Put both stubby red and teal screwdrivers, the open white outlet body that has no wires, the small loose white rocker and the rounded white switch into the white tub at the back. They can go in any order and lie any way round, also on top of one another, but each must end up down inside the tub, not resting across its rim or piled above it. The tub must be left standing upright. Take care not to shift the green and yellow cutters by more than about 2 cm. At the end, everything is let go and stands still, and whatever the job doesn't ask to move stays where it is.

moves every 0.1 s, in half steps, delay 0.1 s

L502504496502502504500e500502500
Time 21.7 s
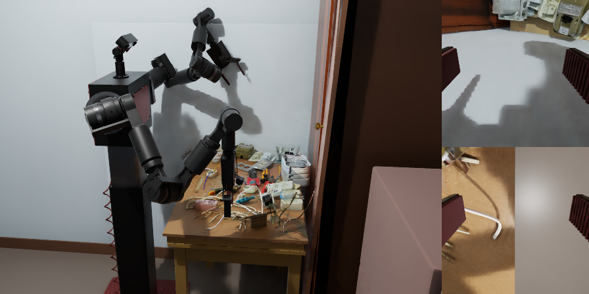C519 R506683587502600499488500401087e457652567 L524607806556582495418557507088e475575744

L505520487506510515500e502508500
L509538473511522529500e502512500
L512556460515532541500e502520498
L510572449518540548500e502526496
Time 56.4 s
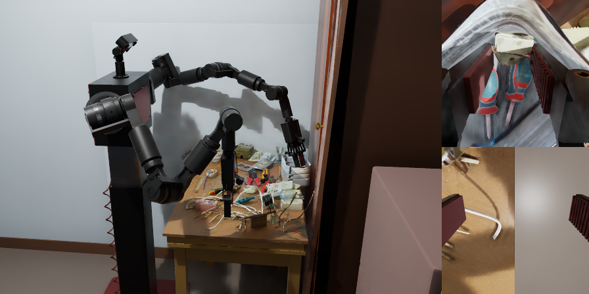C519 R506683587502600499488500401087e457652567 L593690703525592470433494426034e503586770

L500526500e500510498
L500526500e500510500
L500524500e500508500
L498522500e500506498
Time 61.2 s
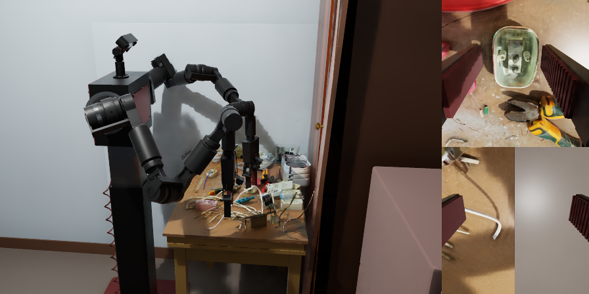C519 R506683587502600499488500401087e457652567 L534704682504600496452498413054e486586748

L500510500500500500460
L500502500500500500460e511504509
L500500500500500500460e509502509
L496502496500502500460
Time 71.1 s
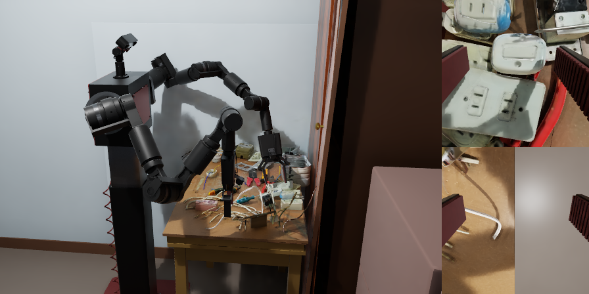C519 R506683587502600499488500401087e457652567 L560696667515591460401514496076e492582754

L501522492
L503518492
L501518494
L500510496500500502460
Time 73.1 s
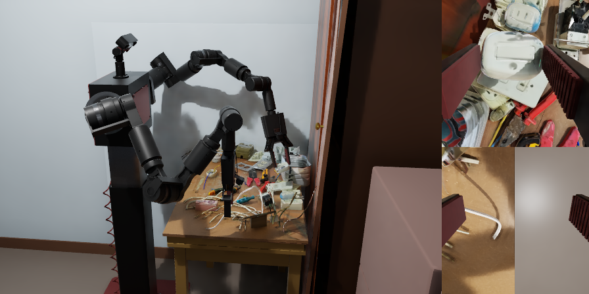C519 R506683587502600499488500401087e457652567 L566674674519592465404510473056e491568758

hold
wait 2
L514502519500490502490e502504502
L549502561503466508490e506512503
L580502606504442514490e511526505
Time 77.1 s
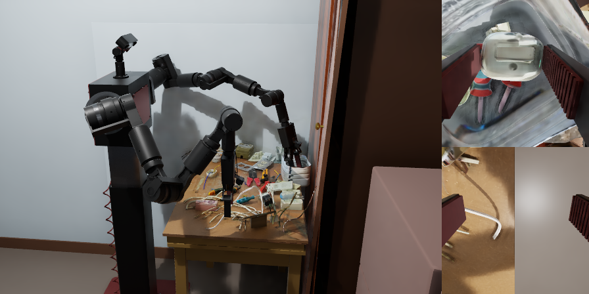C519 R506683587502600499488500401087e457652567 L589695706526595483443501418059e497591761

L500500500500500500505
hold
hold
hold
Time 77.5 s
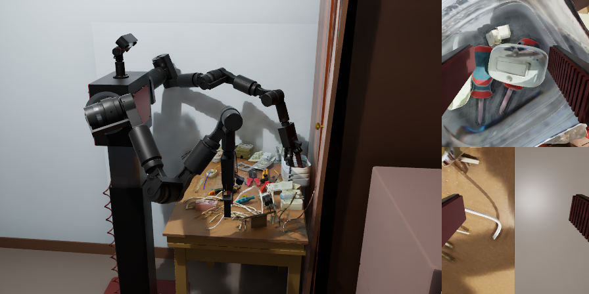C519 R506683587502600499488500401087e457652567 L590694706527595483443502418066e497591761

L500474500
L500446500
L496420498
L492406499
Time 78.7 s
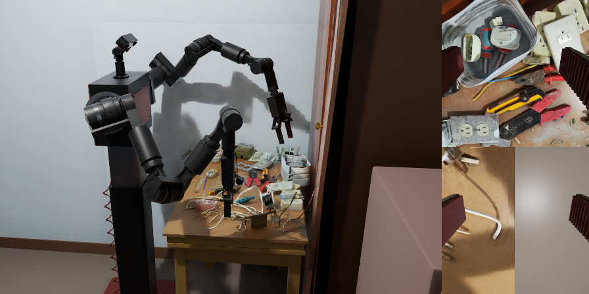C519 R506683587502600499488500401087e457652567 L576659708526595484444501417083e482552759

Le507496509
L498500496
hold
hold
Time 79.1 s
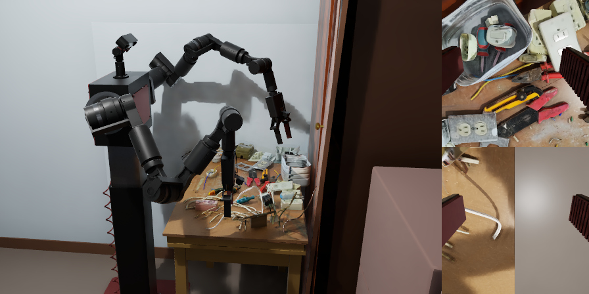C519 R506683587502600499488500401087e457652567 L574659707526595484443502418083e482551759

hold
hold
hold
hold
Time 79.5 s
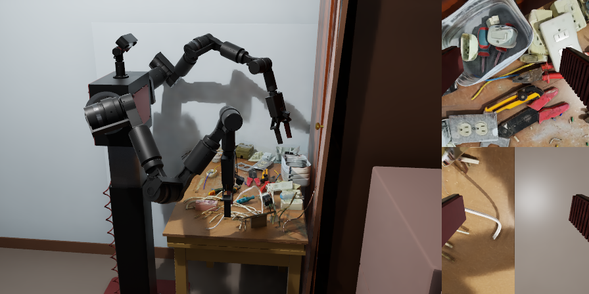C519 R506683587502600499488500401087e457652567 L574659707526595484443502418083e482551759

hold
hold
hold
hold
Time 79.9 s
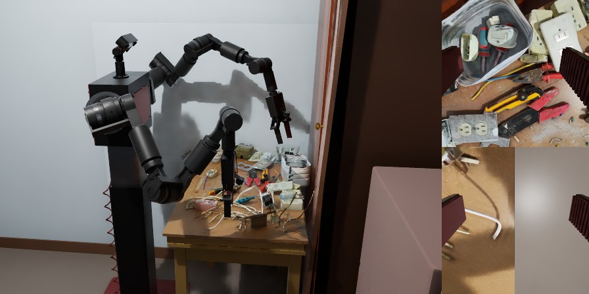C519 R506683587502600499488500401087e457652567 L574659707526595484443502418083e482551759

hold
hold
hold
hold
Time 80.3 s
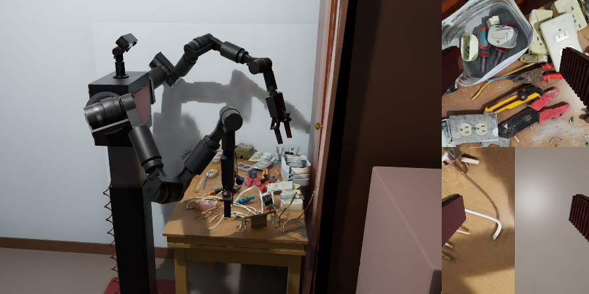C519 R506683587502600499488500401087e457652567 L574659707526595484443502418083e482551759

done
